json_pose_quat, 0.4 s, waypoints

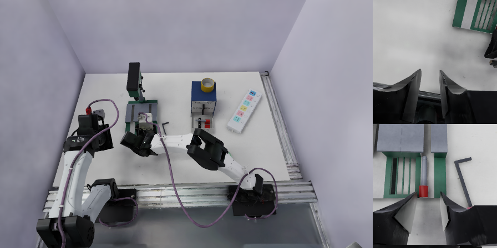R 298 158 51, 87 1 -50, 3 -100 3, 40. L 198 325 152, 55 11 -83, 18 -98 -1, 33. Camera -184 -2 954, 51 -2 -86, -3 -100 1
{"right": {"position": [0.298, 0.158, 0.051], "rotation": [0.004, 0.866, 0.018, 0.500], "gripper": 0.040}, "left": {"position": [0.198, 0.325, 0.152], "rotation": [0.029, -0.952, -0.086, -0.293], "gripper": 0.033}}

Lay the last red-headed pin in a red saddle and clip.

{"right": {"position": [0.308, 0.166, 0.044], "rotation": [-0.006, 0.866, 0.011, 0.500]}, "left": {"position": [0.199, 0.324, 0.152], "rotation": [0.031, -0.952, -0.085, -0.294], "gripper": 0.034}}
